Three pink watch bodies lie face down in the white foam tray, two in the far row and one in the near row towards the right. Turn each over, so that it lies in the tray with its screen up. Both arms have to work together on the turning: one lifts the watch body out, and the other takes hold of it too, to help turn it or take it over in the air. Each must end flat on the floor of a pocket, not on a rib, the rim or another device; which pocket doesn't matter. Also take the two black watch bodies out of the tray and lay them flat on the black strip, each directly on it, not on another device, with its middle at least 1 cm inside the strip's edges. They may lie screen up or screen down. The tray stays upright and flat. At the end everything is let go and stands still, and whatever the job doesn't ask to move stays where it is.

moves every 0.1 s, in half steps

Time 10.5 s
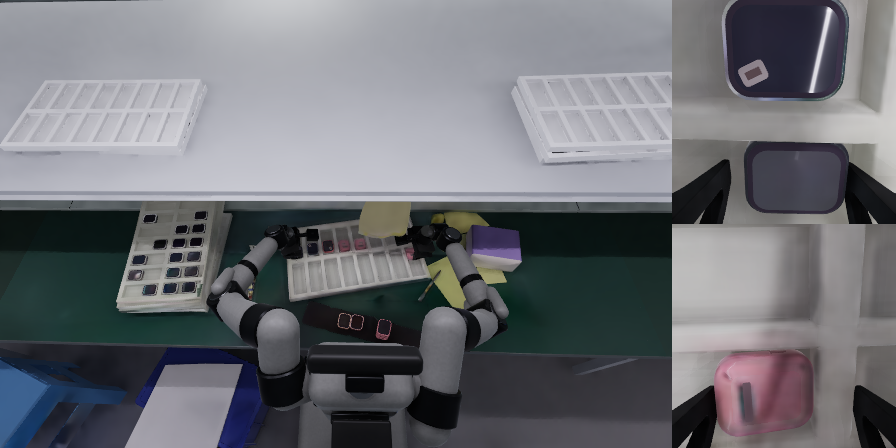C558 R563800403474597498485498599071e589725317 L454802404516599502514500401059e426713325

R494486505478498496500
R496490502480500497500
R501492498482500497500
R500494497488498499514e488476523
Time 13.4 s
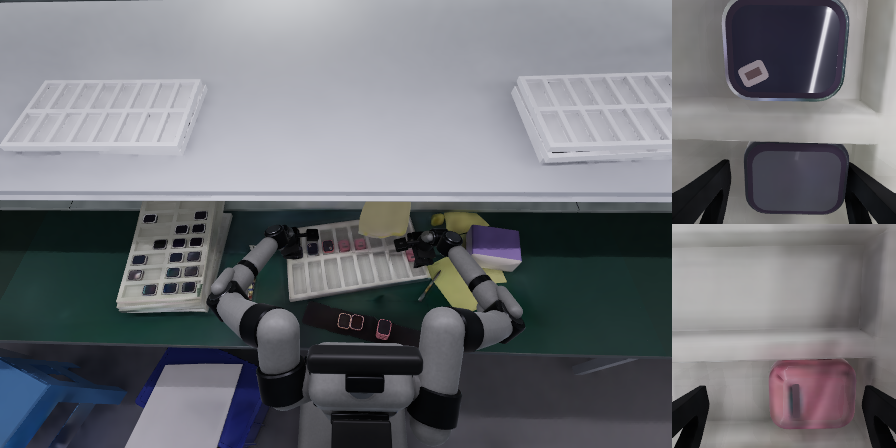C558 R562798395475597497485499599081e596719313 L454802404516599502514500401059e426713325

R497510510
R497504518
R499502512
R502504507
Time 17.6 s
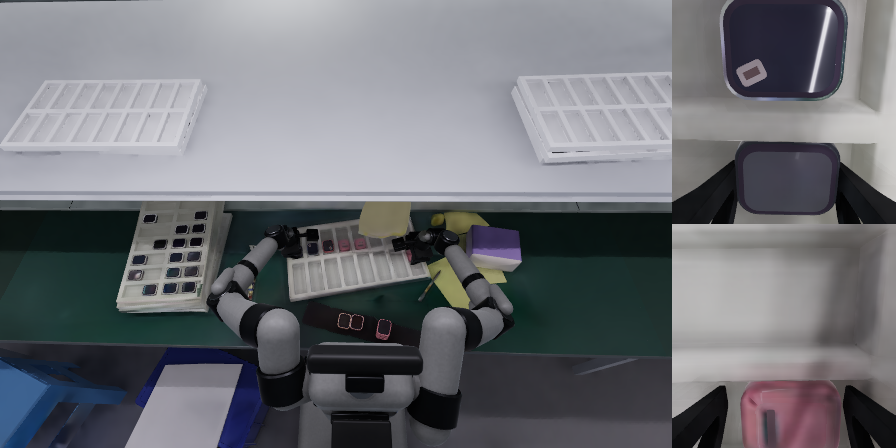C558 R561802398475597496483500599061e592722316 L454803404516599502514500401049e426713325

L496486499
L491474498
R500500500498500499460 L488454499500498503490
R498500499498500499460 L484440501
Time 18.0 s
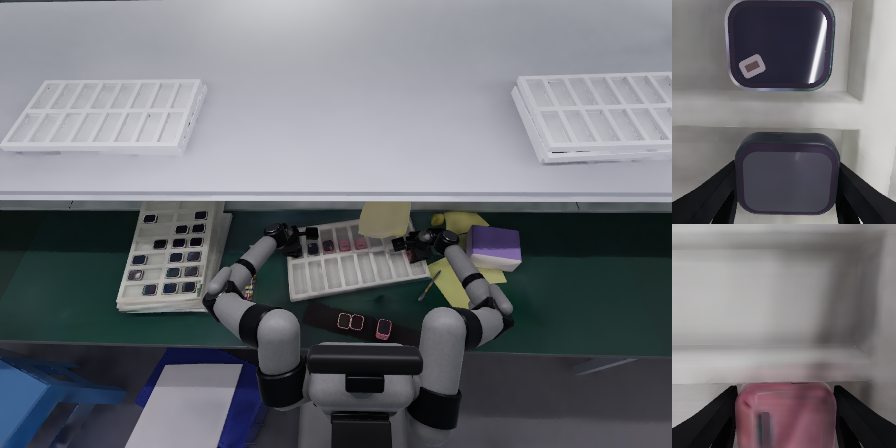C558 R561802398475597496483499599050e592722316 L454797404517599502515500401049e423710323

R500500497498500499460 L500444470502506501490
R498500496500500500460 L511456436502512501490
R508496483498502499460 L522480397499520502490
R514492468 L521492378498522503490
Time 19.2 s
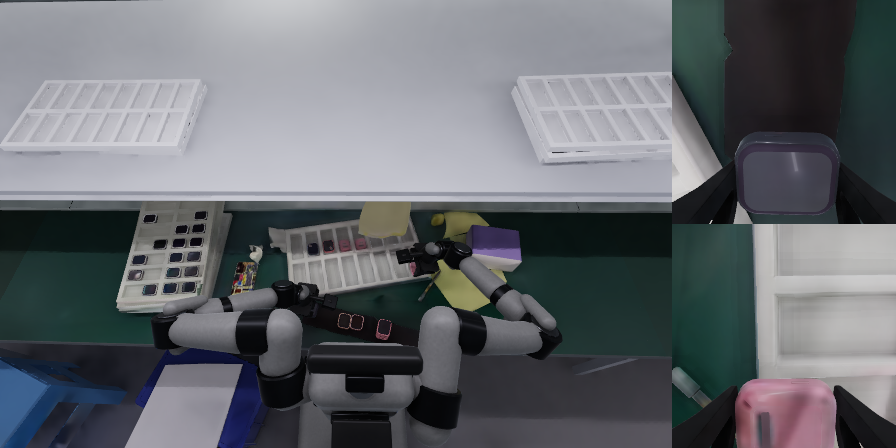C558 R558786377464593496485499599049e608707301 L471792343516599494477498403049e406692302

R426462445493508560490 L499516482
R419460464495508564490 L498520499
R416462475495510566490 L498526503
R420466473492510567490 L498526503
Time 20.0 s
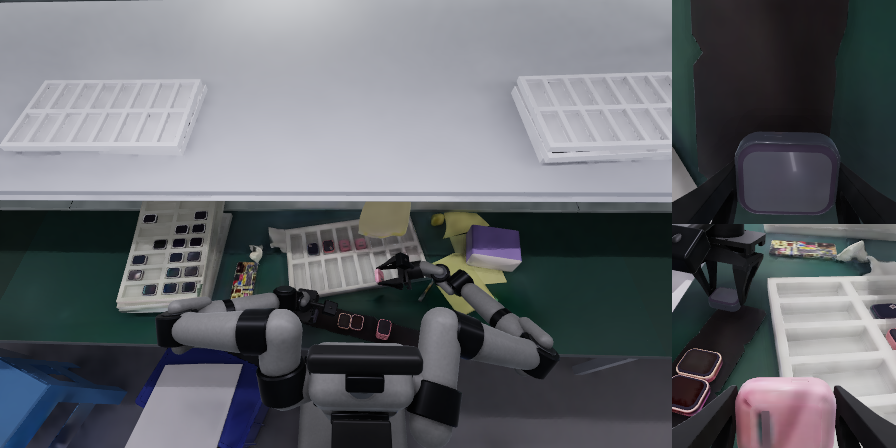C558 R524769365404526499498497600049e607718292 L470797341515599495477498403049e407694303

R417458478493508562490 L499498504
R412454477494506555490 L499498504
R431460486495504536490
R449466494498502519490e480532493
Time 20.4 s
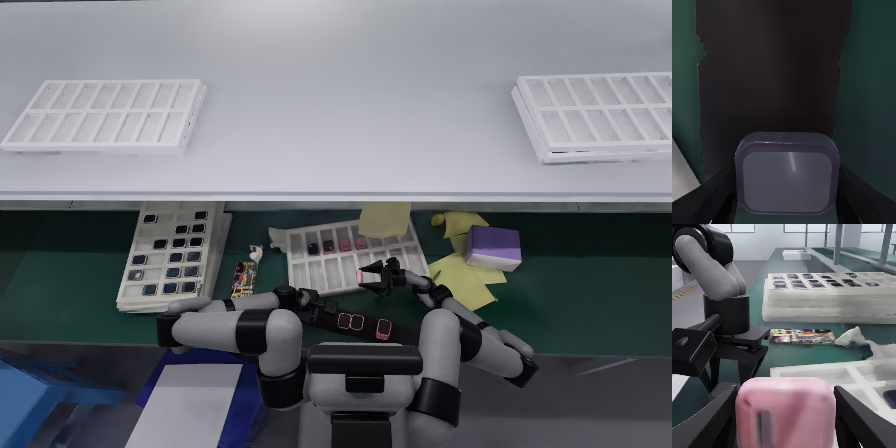C558 R510762361400496501501500600049e602730290 L470797342515599495477499403049e407694303

R476478499500502507490
R490488503
hold
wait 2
L500512500
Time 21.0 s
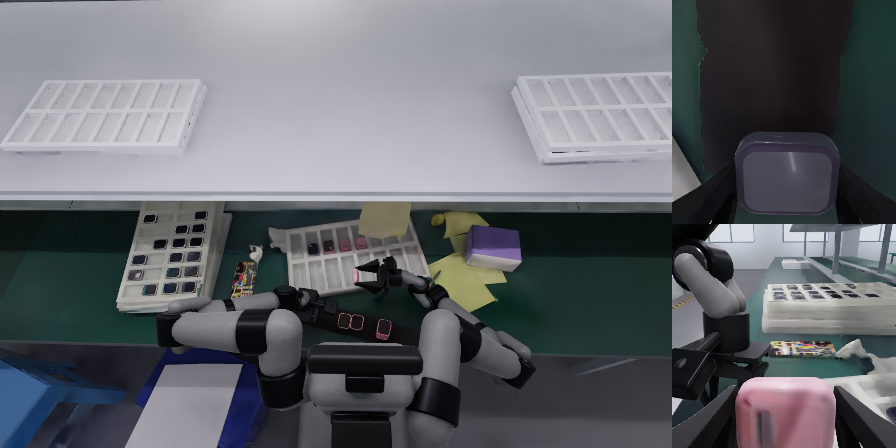C558 R508759361400493502502500600049e601732289 L470797342515599495477499403049e407694303

L501524498502500501490
L501528498502502504490
L501528498501502506490
L498518499
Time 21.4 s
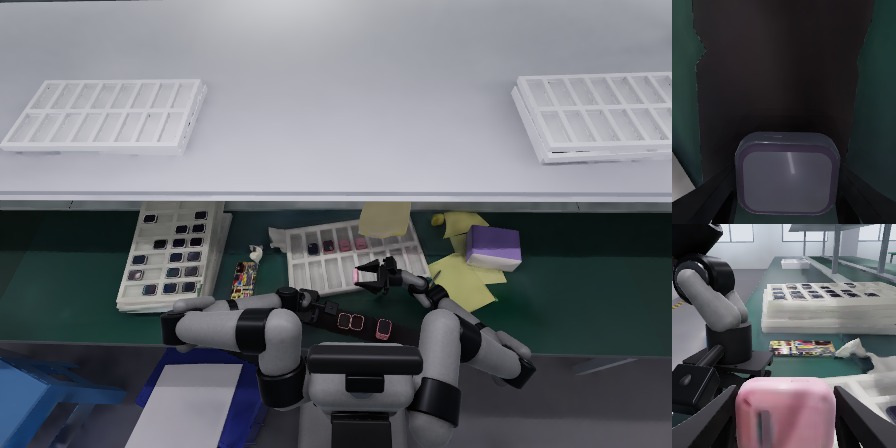C558 R508759361400493502502500600049e601732289 L470801343513599497477500403049e408697305

L501508496
L501502496500500500516
L501502496500500500516
L501502496500500500514
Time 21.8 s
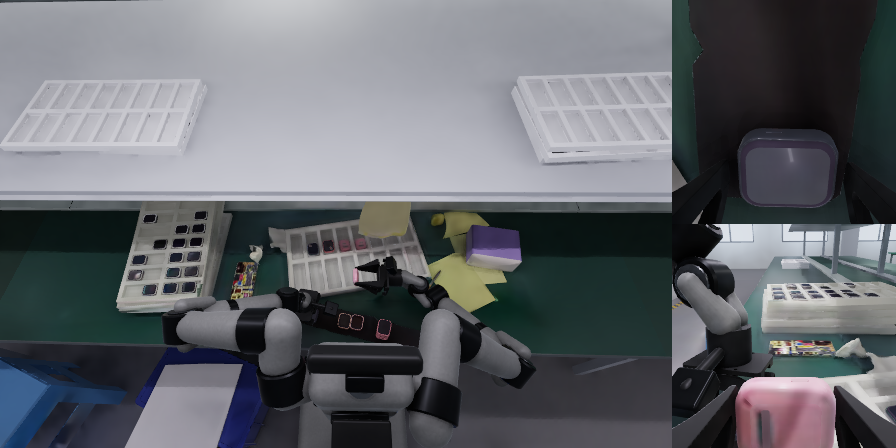C558 R508759361400493502502500600049e601732289 L470802343513599497477500403061e409697305

L501502496
hold
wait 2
L496482502
L491462506500500503500
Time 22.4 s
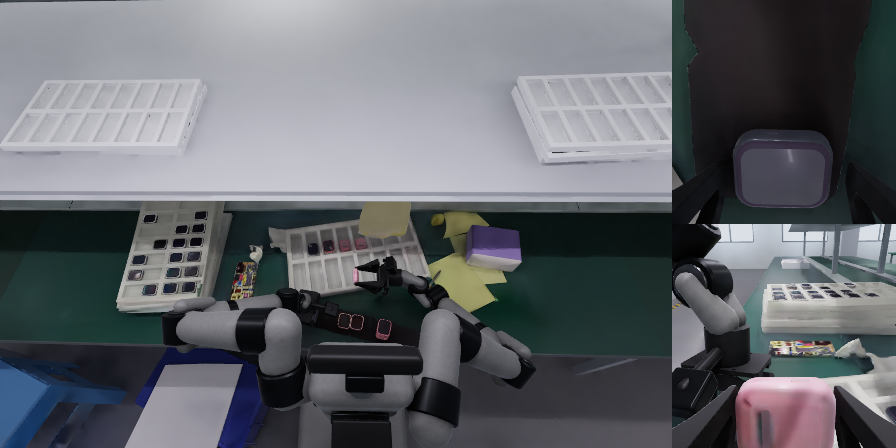C558 R508759361400493502502500600049e601732289 L470801343513599497477500403062e408696304

L493428510
L494404515
L516414519496494472500
L530436523492490447500
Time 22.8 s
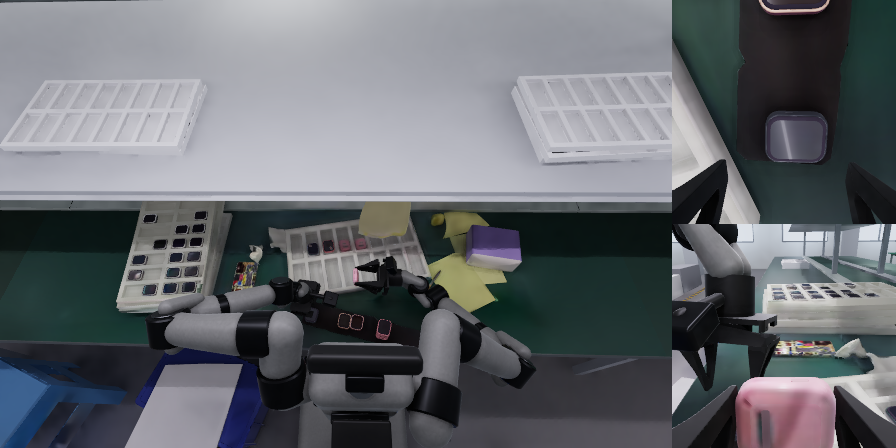C558 R508759361400493502502500600049e601732289 L474784346526596495478501402062e406687300

L531460526491490436500
L529476522489490434500
L535476524490490433500
L541472526490490433500
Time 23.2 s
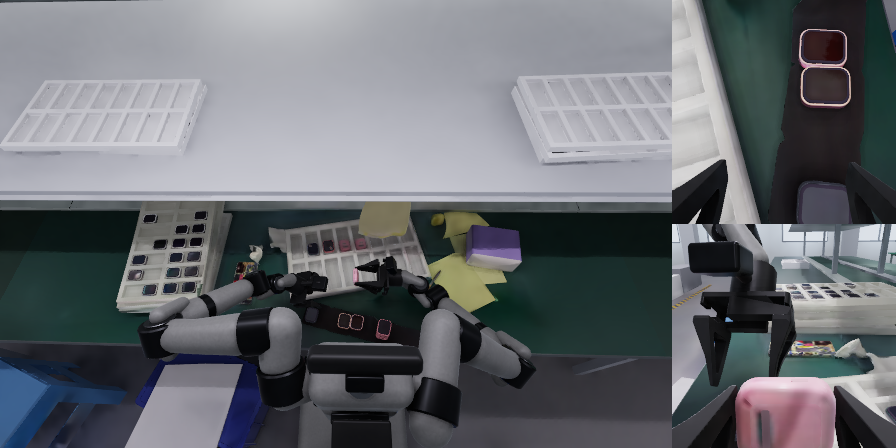C558 R508759361400493502502500600049e601732289 L481778350567573493485504401062e404689297

L545470524490492433500
L549468524492492431500
L550468520490494430500
L546470522490492430500
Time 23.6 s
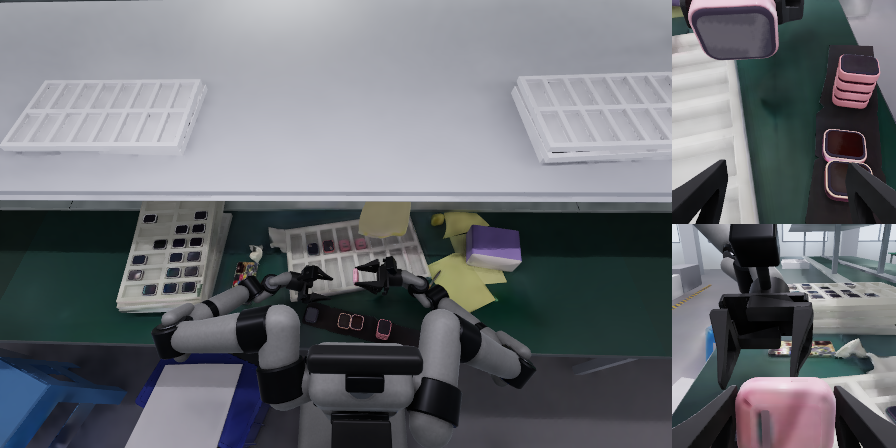C558 R508759361400493502502500600049e601732289 L489772355592539494492503400062e404700299

L540470523492492434500
L537470520493494440500
L525476516495496456500
L515480516498496469500
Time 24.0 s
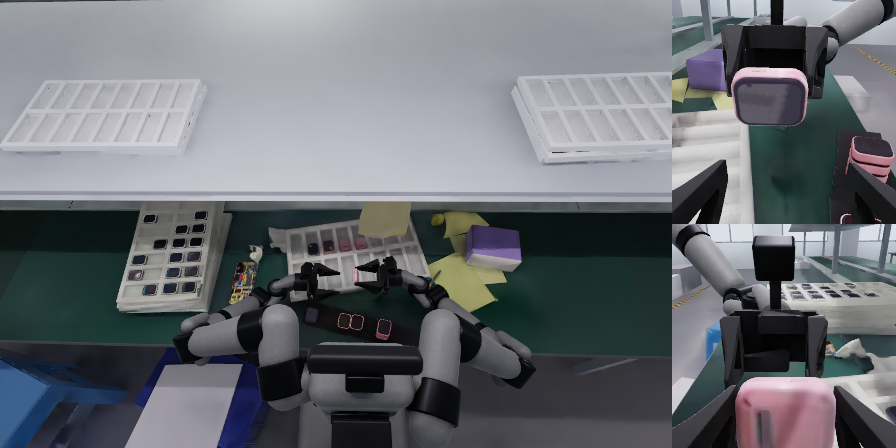C558 R508759361400493502502500600049e601732289 L496767358600498497497499400062e409717300

L518486513502498484500
L523490512504498495500
L530492503
L533494500
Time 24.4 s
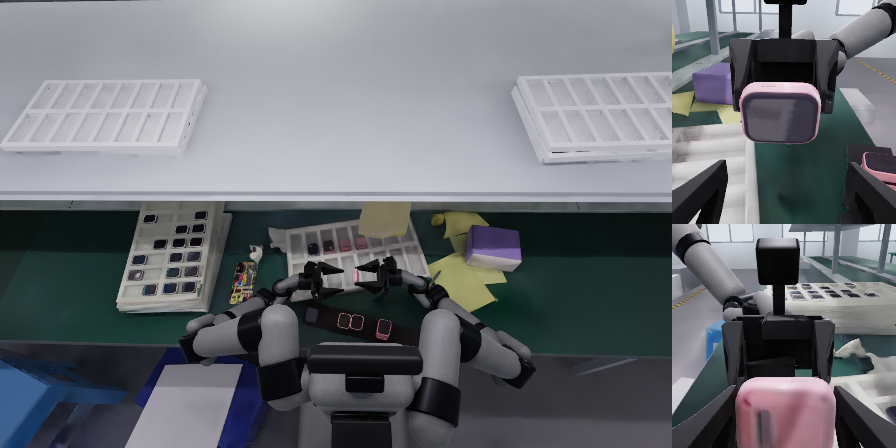C558 R508759361400493502502500600049e601732289 L500766360600495499499500400062e411721301

L524492498
L510492500
L500494503
L500494503
L502494504
L502494504
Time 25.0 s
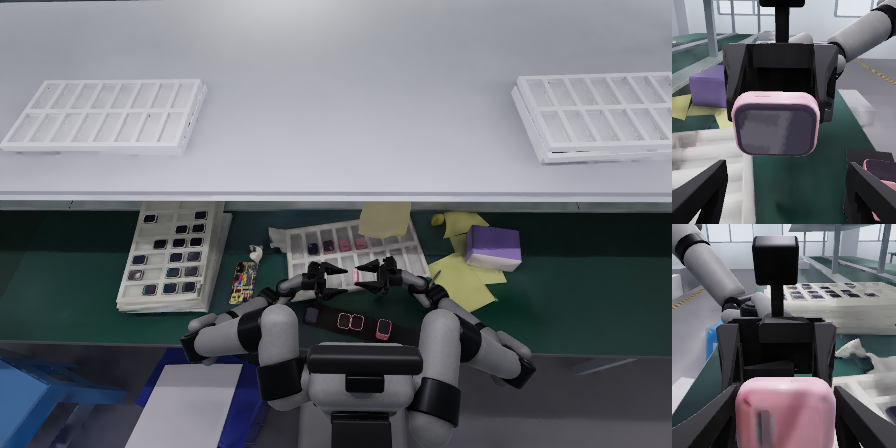C558 R508759361400493502502500600049e601732289 L502766359600494499499500400062e412721301

L500496503
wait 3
L518498506499502502500
L535496514
L541494508
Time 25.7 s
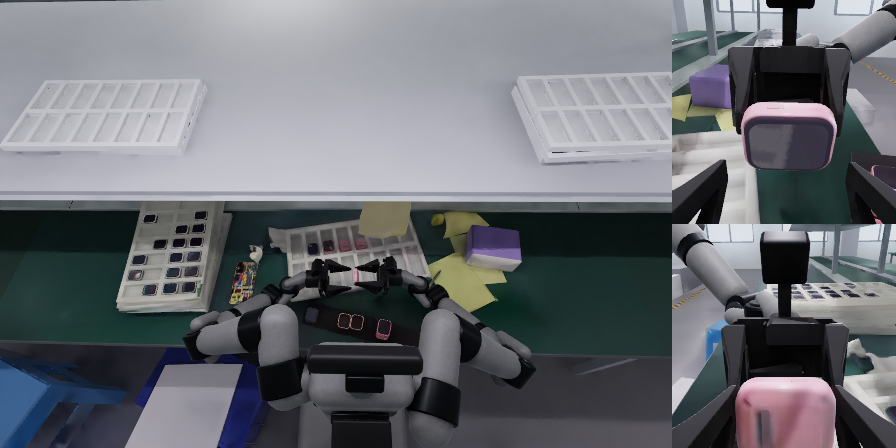C558 R508759361400493502502500600049e601732289 L506765362600495498498500400062e413722303

L534498501
L519502494
L508502496
hold
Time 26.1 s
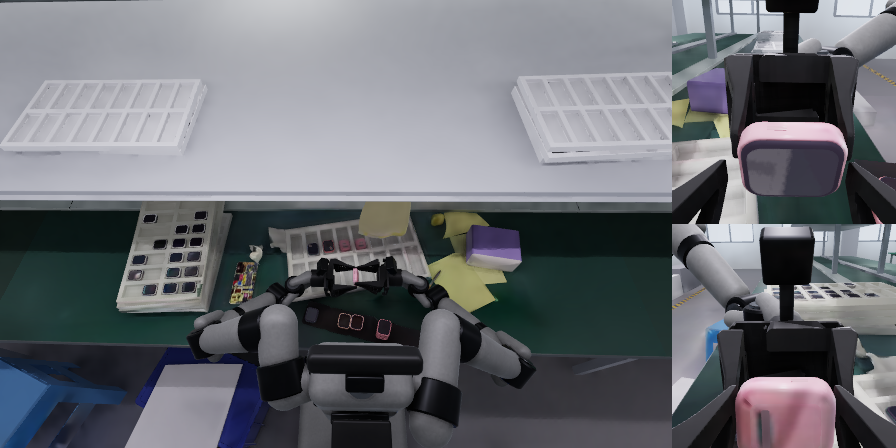C558 R508759361400493502502500600049e601732289 L509764362600494498498500400062e414723303

hold
L501504498
L501504498
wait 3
L501500498500500500460
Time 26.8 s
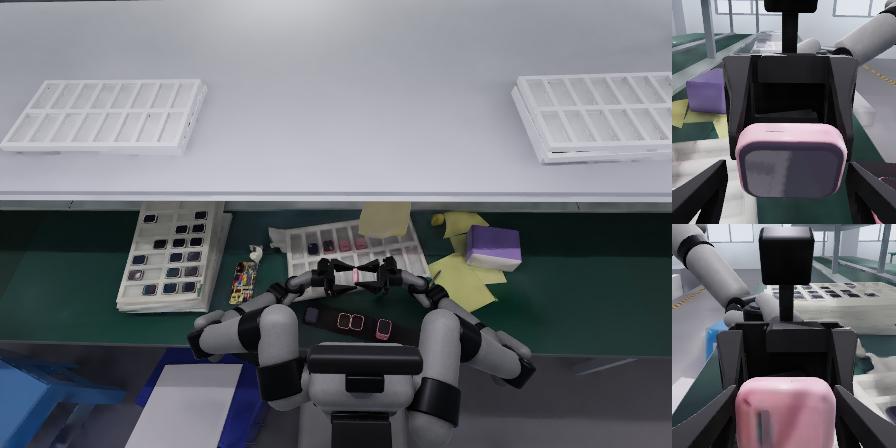C558 R508759361400493502502500600049e601732289 L509764361600494498498500400056e414723304

L501500498500500500460
L500500500500500500460
L499500502500500500460
L500500500500500500460
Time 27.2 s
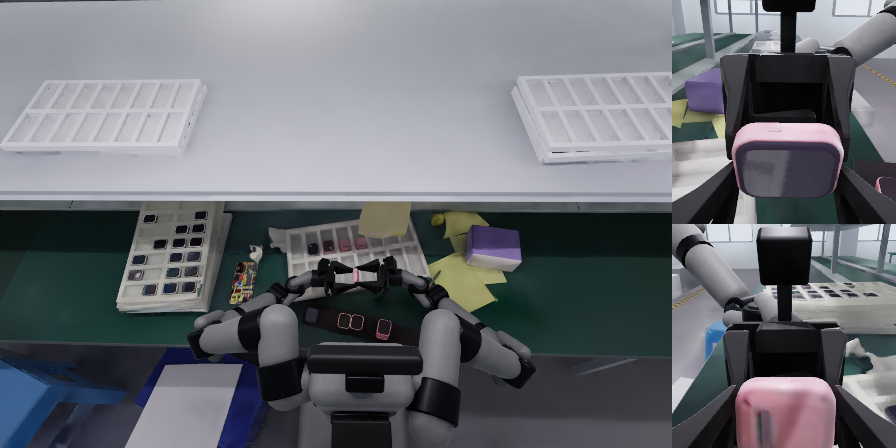C558 R508759361400493502502500600049e601732289 L510764361600494498498500400049e414723304

L500500500500500500460
hold
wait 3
R501500498500498500515
R501500498500500500515
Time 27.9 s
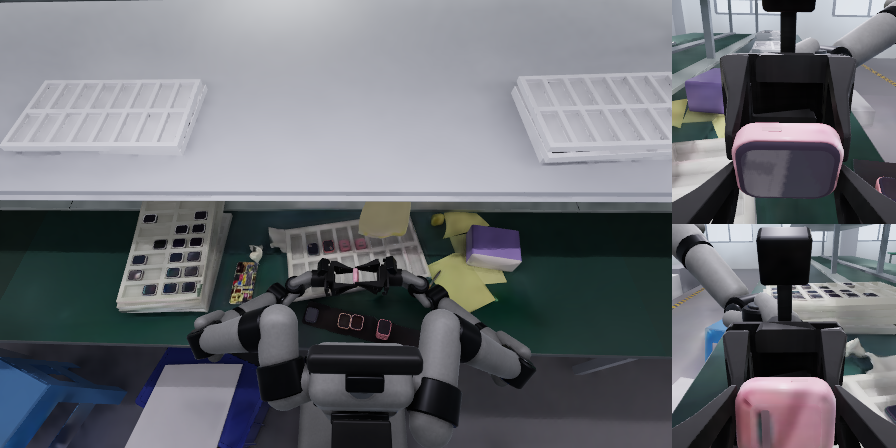C558 R508759361400493502502500600055e601732289 L510764361600494498498500400049e414723304

R501502498500500500514
hold
hold
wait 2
R530508500500500497500 L479504504500498510490
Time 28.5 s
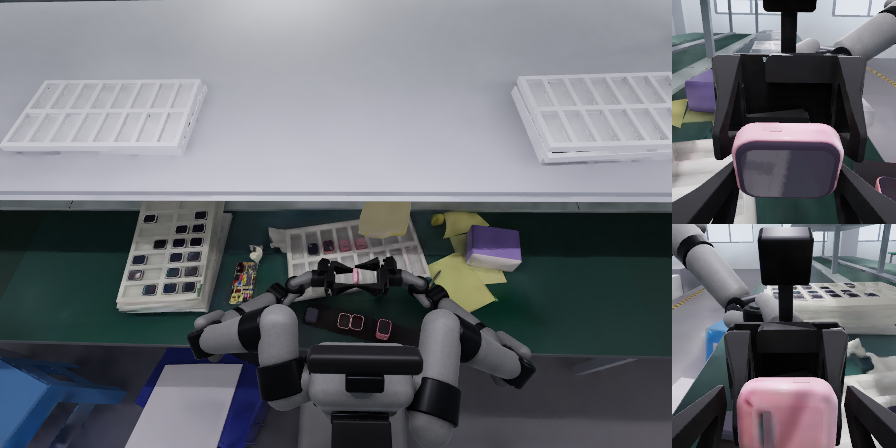C558 R508759361400493502502500600062e602731289 L509765361600495498498500400049e414722304

R561512498 L457508510500498520490
R597514500 L462518517498496543490
R610514497 L483524520497494560490
R587508498 L501516518499498564490
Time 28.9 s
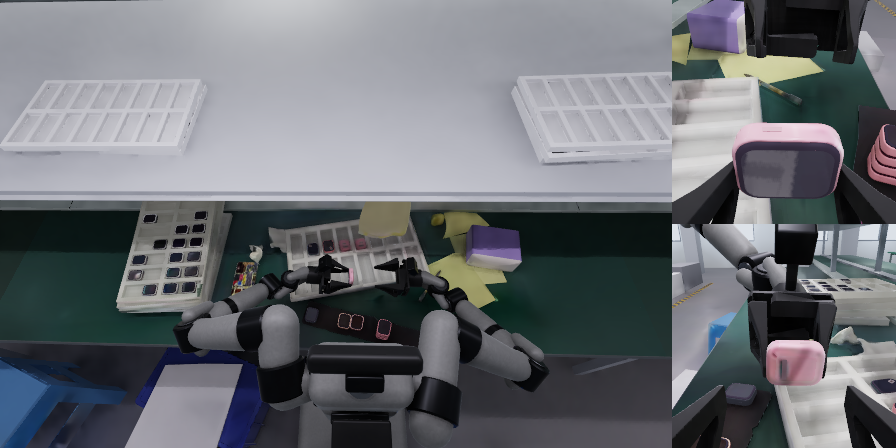C558 R526761361400494502502500600062e606726287 L505770364596527500501496400049e410711305

R560504500 L499512524501498566490
R526498499 L499516524500496567490
R510500503 L505514524499496564490
L508514523499498564490
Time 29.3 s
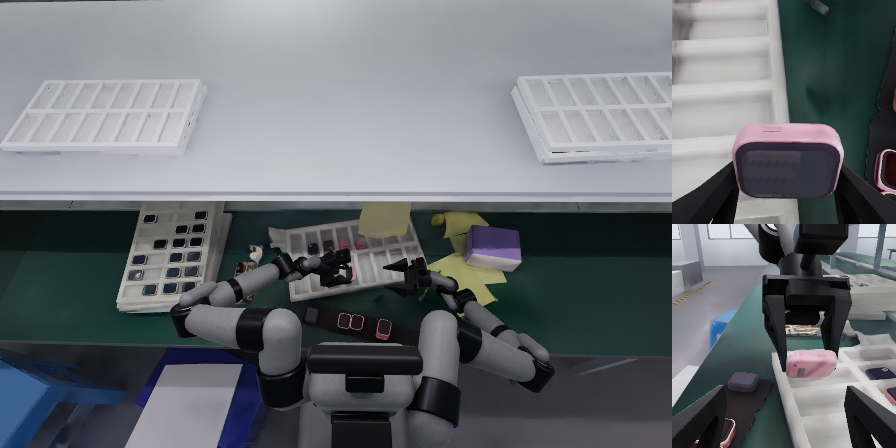C558 R531761361400495502502501600062e607723286 L504776368572569501507495400049e413700313

L510512520499500564490
L506514522501498566490
L506516525499498564490
L504520525498498566490
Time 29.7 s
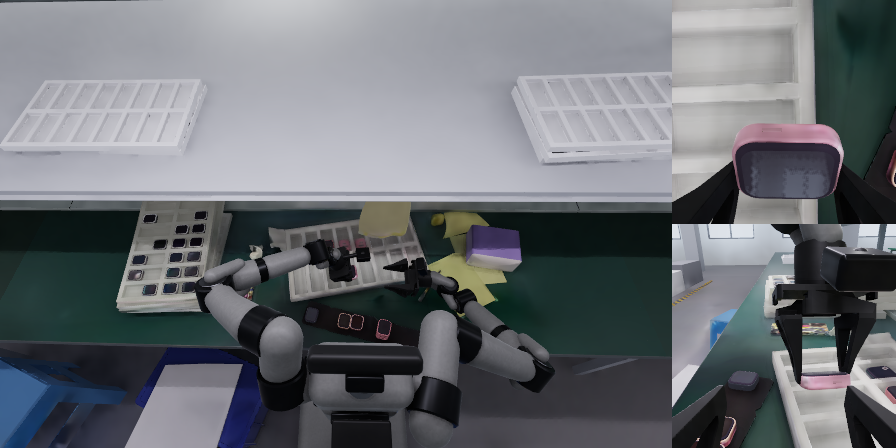C558 R531762361400495502502501600062e607723286 L503780372532595500512497401049e426698326

L506518522496498565490
L514520515496500559490
L514528515495500556490
L509536514496500535490
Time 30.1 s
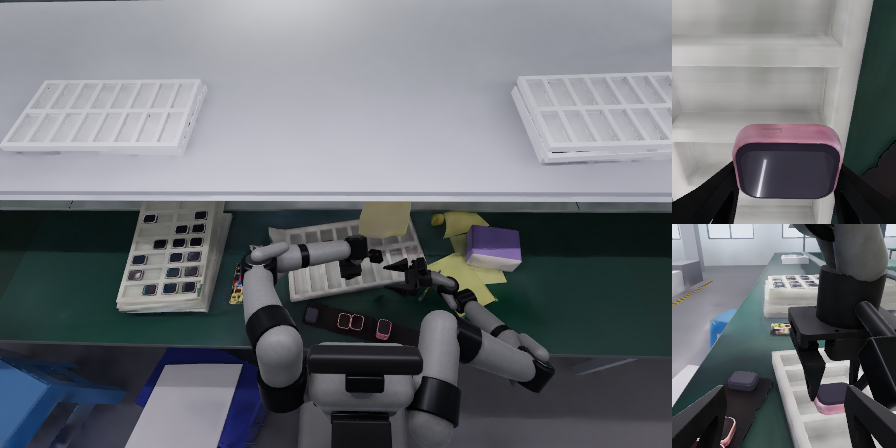C558 R531761361400495502502501600062e607723286 L502786376490600498515499401049e448697338

L511540516499500514490
L498536506
L492536494496498502490
L499526494e509504502
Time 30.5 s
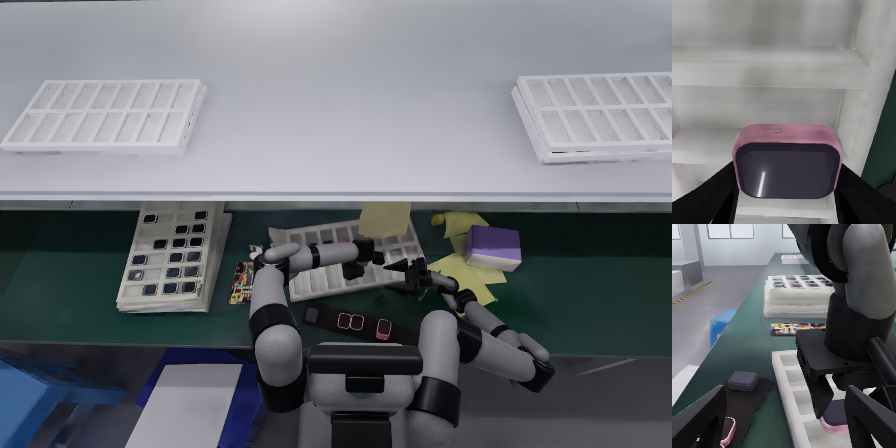C558 R531761361400495502502501600062e607723286 L502792377486599497516499401049e454700339

L499522504e510502500
L502512501
L503502502
hold
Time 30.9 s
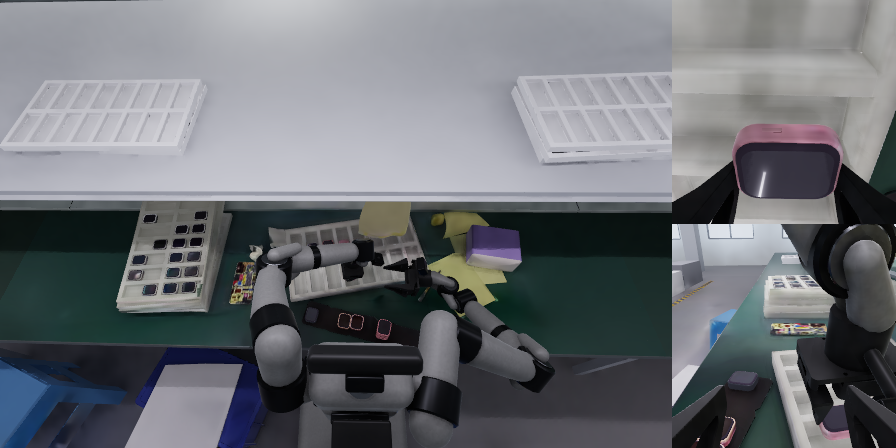C558 R531761361400495502502501600062e607723286 L502794377486599497516499401049e456700339

hold
L506512499
L511522498500500503490
L511530498
L508528499
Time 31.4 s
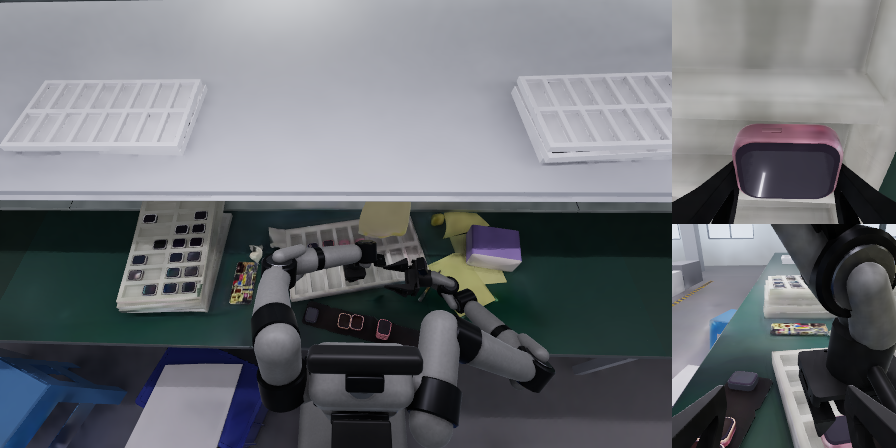C558 R531761361400495502502501600062e607723286 L504798378485599497516499401049e458703339

L497528500
L494528501
L497516500
L500508500
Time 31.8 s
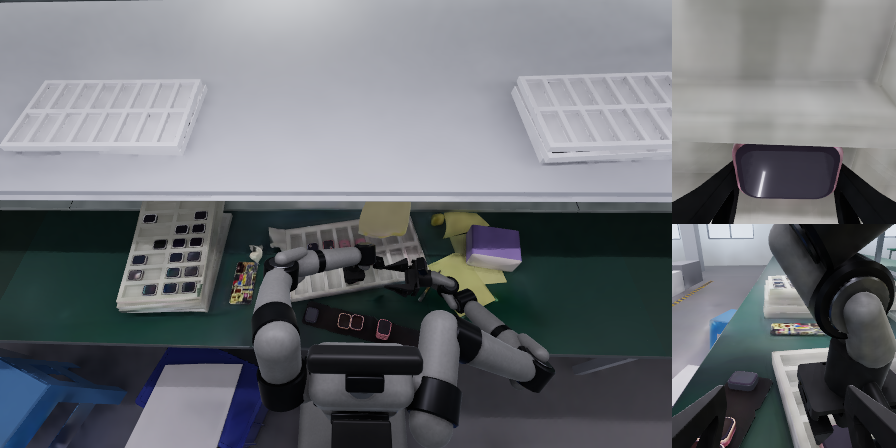C558 R531761361400495502502501600062e607723286 L503801378484599496516499401049e459705339

L502502501501500498514
L499502502501500498512
L498502499500500500511
hold
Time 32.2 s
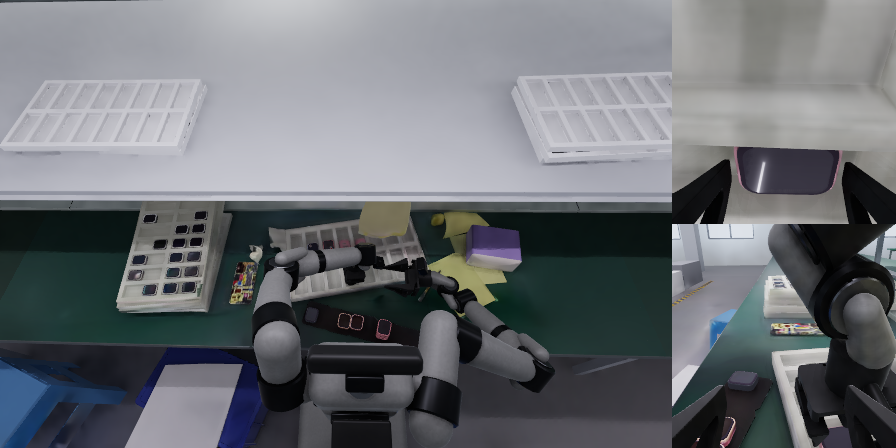C558 R531761361400495502502501600062e607723286 L503802378485599497516500401059e459705339

hold
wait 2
L492482504
L487462508500498500500
L470442513503498490500
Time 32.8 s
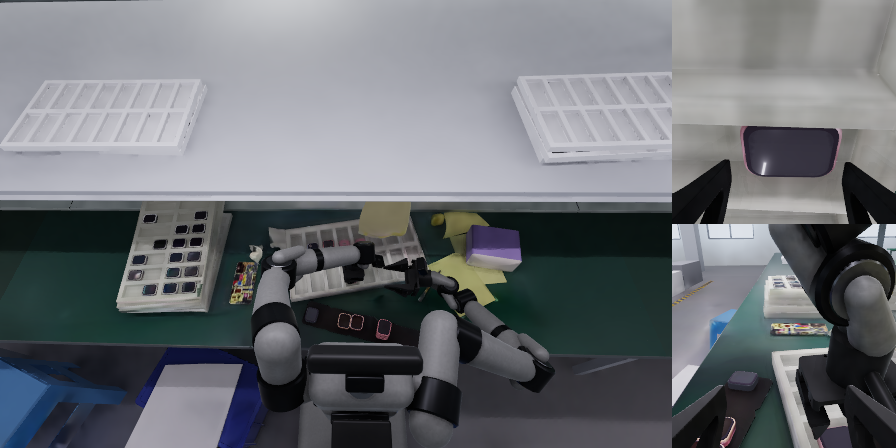C558 R531761361400495502502501600062e607723286 L502798378487599497515499401059e455702338

L459434514502498477500
L416448525505496456500
L386466532507494440500
L358474539505490436500
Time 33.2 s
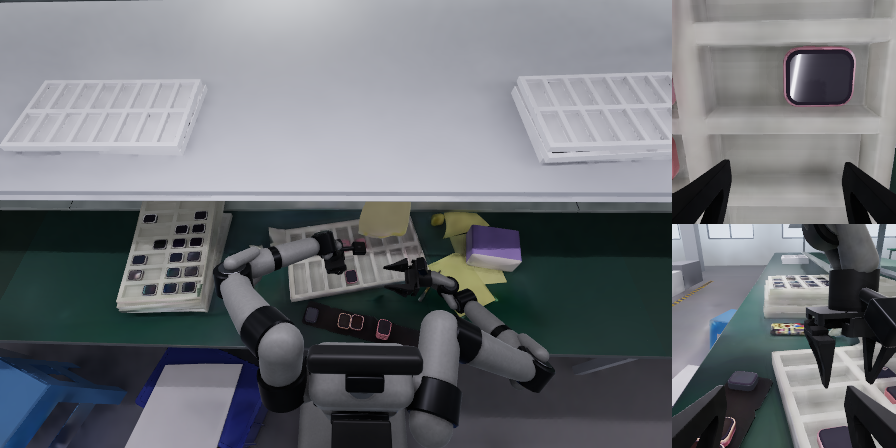C558 R531761361400495502502501600062e607723286 L491787383523597501514498401059e432695331

L360478540505492436500
L420490577505496464500
L470512613502498494500
L556522615502504511500
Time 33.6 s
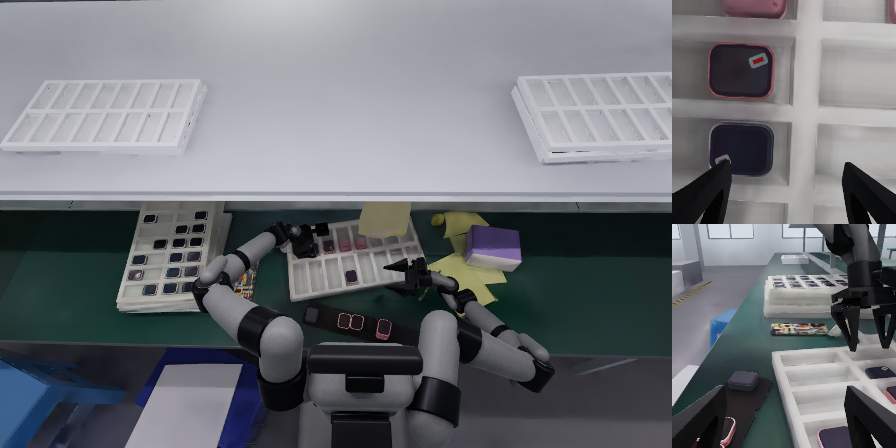C558 R531761361400495502502501600062e607723286 L473787402539592506518499402059e425697326

L611524598501506516500
L636524552500504510500
L637518520
L600514503
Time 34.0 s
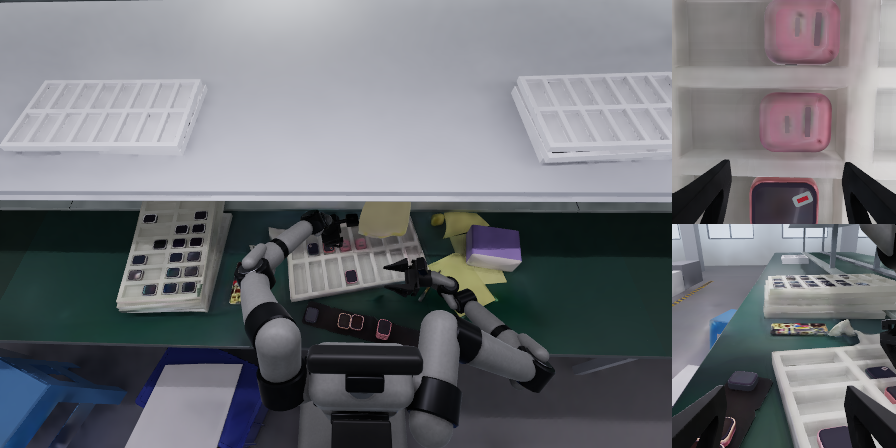C558 R531761361400495502502501600062e607723286 L497791411535594505515500401059e444704337

L559512502
L519512504
L500516507
L495518504
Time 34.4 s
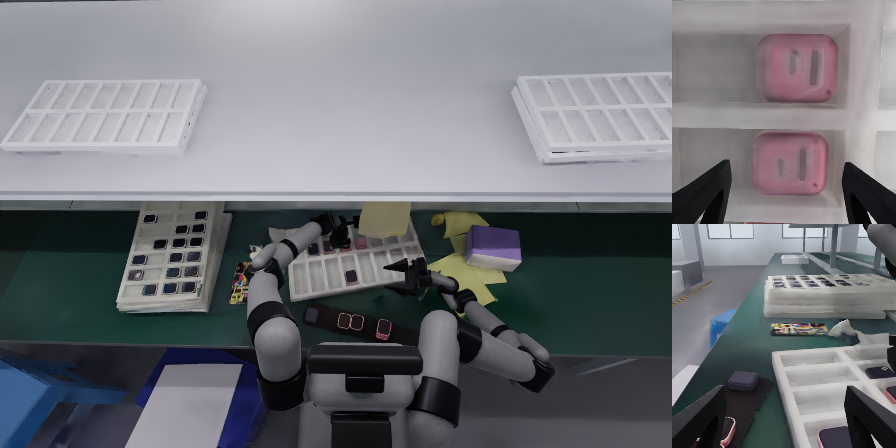C558 R531761361400495502502501600062e607723286 L501795411534594505516500401059e449707338

L500516503
L504506505
L504500505
L505498504
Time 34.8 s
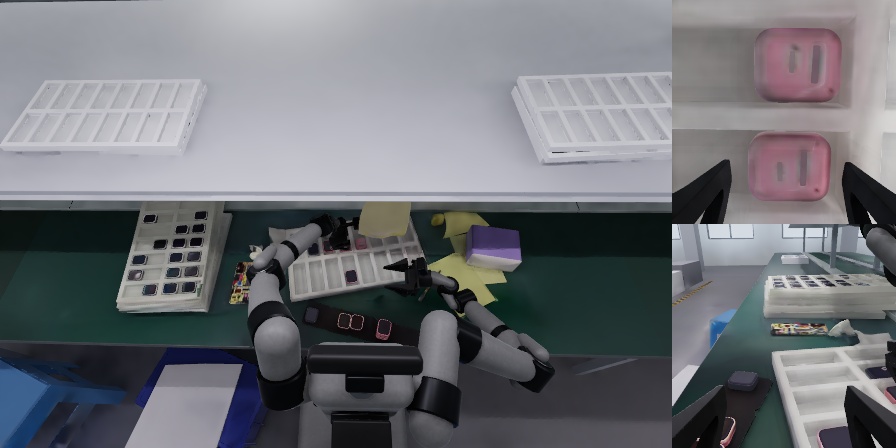C558 R531761361400495502502501600062e607723286 L501796411534594505516500401059e450708338

L502498504
hold
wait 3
L508506503
L514514508499498502500
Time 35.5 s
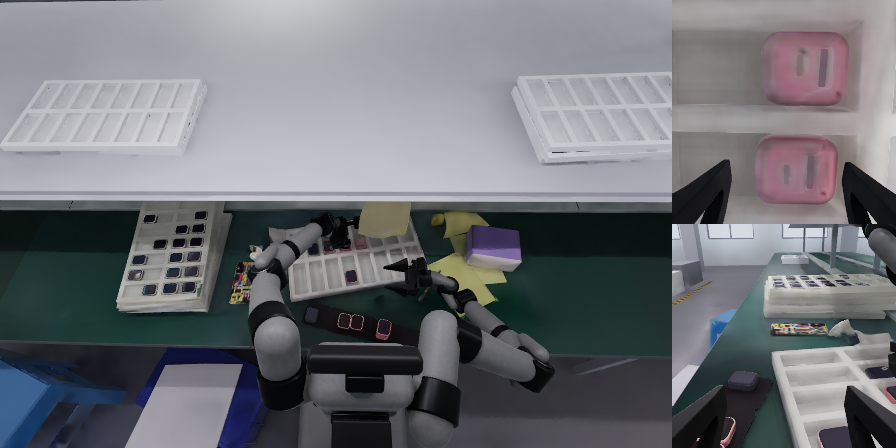C558 R531761361400495502502501600062e607723286 L501797413533594506516500401059e451708338

L513516502
L509514494
L501508496
L495504496
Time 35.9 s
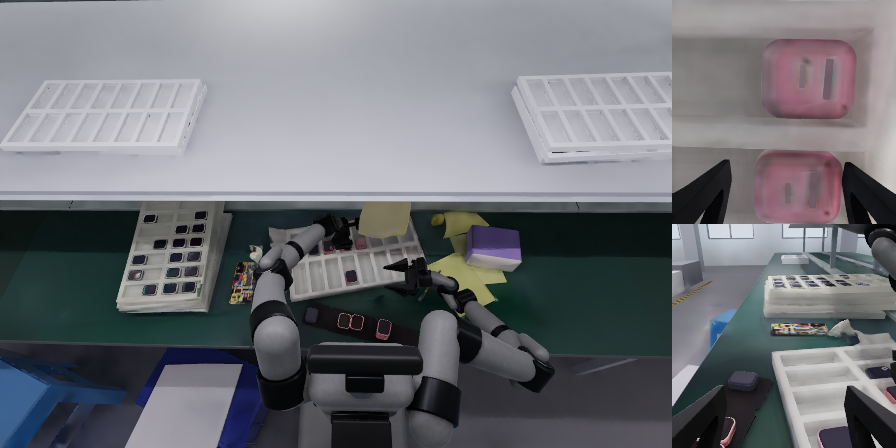C558 R531761361400495502502501600062e607723286 L503799413533594506517500401059e454709339

hold
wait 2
L499504492500498500500
L498506486499496502500
L499510492
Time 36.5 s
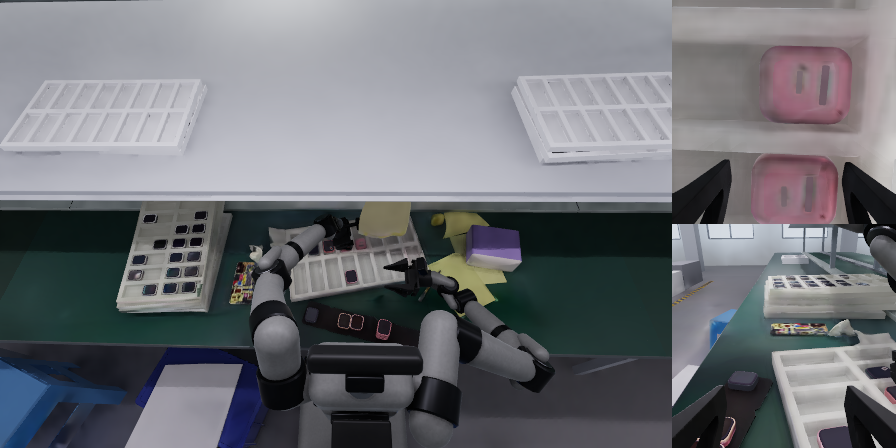C558 R531761361400495502502501600063e607723286 L503798412534594506518500402059e453709338

L498516496500498500500
L497516500
L499516502
L498510499
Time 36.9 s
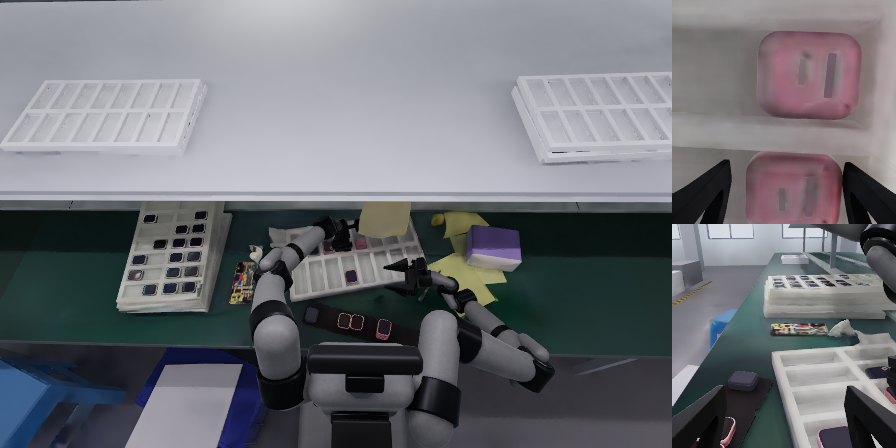C558 R531761361400495502502501600063e607723286 L502801412533594507519501402059e453711338

L501504498
hold
hold
L501500498500500500460
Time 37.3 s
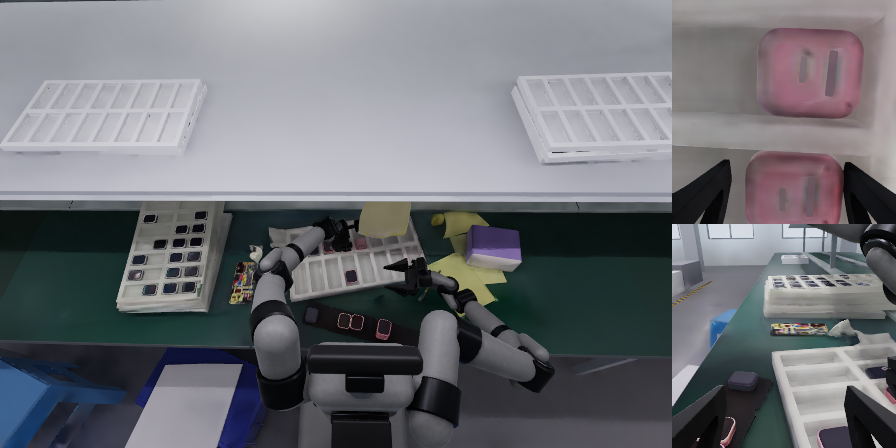C558 R531761361400495502502501600063e607723286 L502802412533594507519501402054e454711338

L501500498500500500460
L501502498497500500460
L501502498497500500460
L501500498500500500460
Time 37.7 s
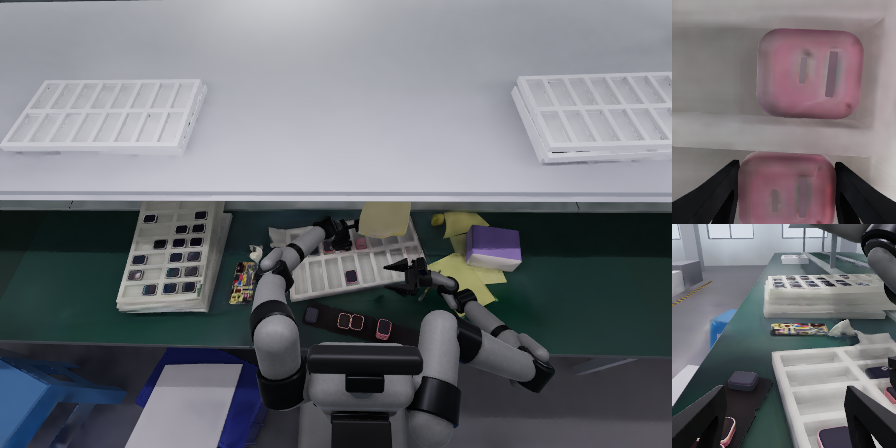C558 R531761361400495502502501600063e607723286 L502802412533594506519500402049e454711338

L496488499500502500490
L492476501499504502490
L484460501
L484442505
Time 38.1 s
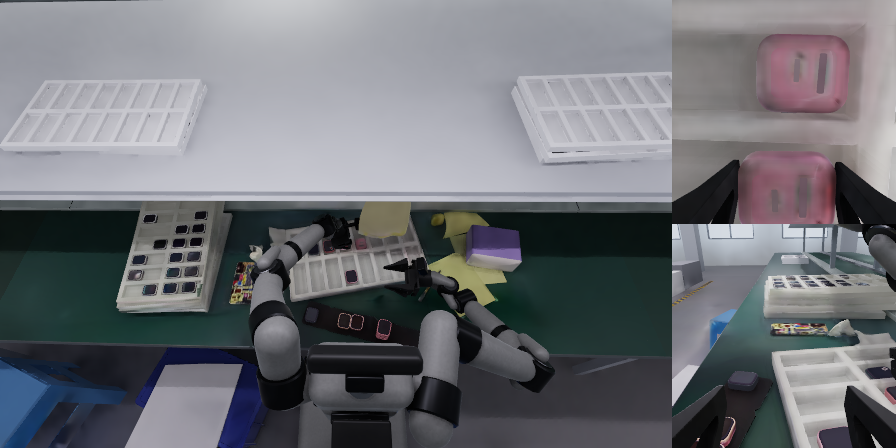C558 R531761361400495502502501600063e607723286 L502796412533594505517500401049e451708338

L458442503
L426450499
L403462462499496494490
L404468428499498484490
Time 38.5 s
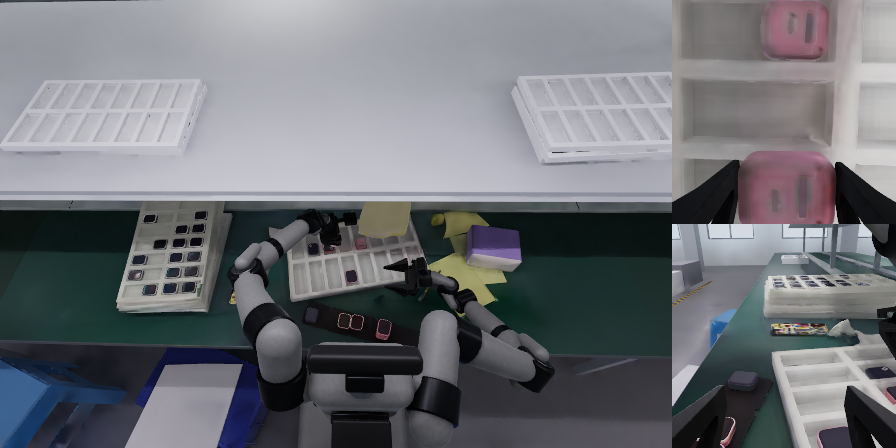C558 R531761361400495502502501600063e607723286 L492786407538592505516499401049e437701333

L429472394498498473490
L446478379497496468490
L481476388499500454490
L503470410503502442490
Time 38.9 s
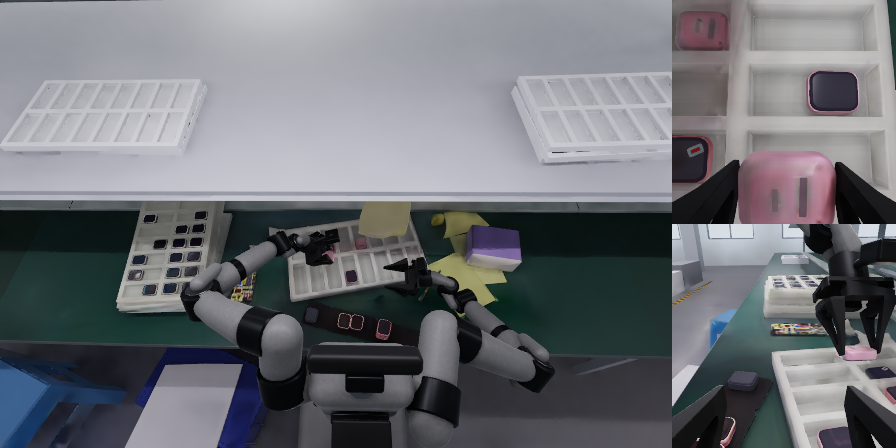C558 R531761361400495502502501600063e607724286 L488779386564577504513495401049e416697318

R486504499 L517470430506504439490e449522434
R471508498500500503500 L527470440506504439490
R464512498 L535470444504506438490
R464514498499500504500 L540472437502508437490
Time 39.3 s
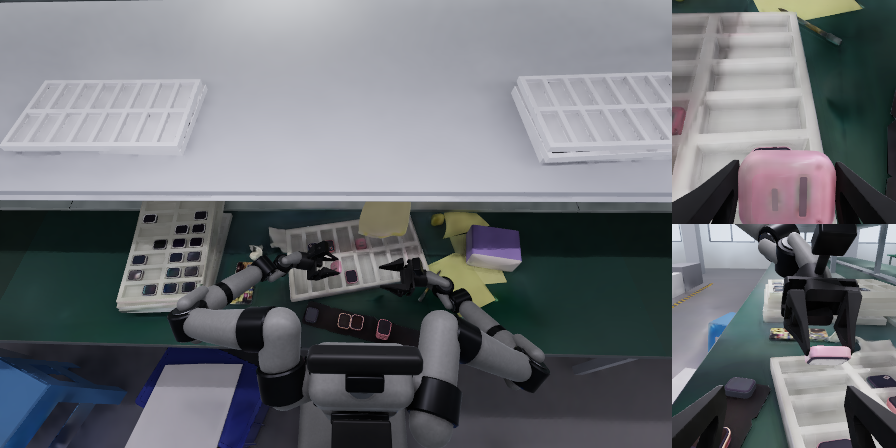C558 R527762361400493501502499600063e605727287 L495772373591541504506496400049e410704308

R467518498 L538470443504508438490
R467518498 L536472445504508438490
R466516499498502503500 L542472451505506444490
R467516500 L552466454504506448490
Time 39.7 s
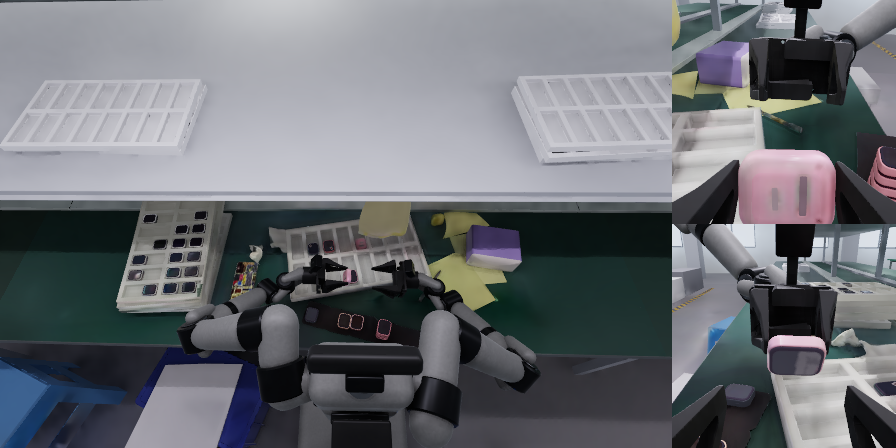C558 R521764361400491502502499600063e602731287 L504765362600501500500499400049e411716305

R470518497 L545466474502504467490
R471516496 L536472492502500484490
R481512498 L519482502
R491508498 L509490502
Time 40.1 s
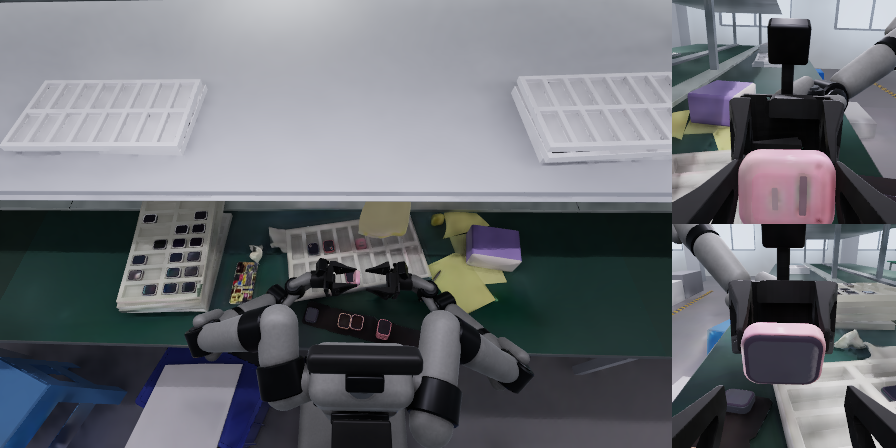C558 R517766360401490502502500600063e600734287 L509761360599490499499499400049e413721304

R497506500
R497506500
R497506500
R498506499
R498504499
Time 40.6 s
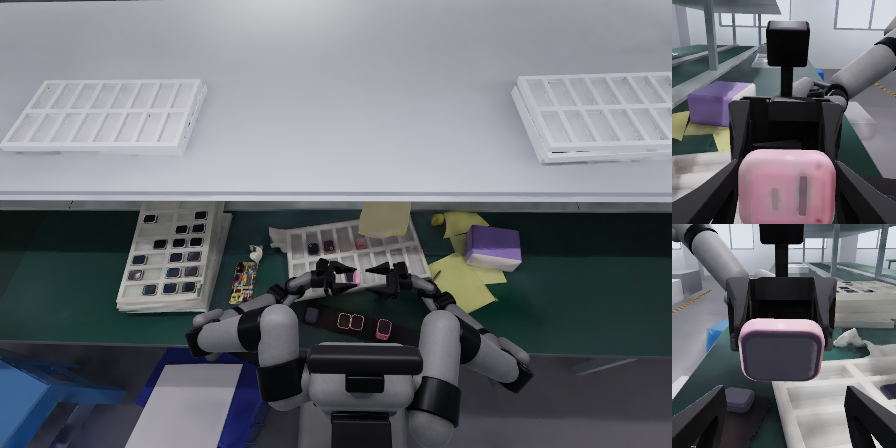C558 R516766361400490502502500600063e600734287 L509761360599490499499500400049e414721304

hold
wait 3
R482492501499500502500
R463484500498498503500
R457482498
